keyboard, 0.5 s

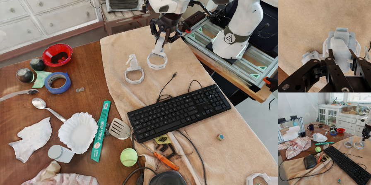R 98 478 501, -14 99 2, 89 14 -43, 28. Camera 638, 1 88 47, 100 -1 0

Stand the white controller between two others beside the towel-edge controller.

> d42 s61 e5 x28
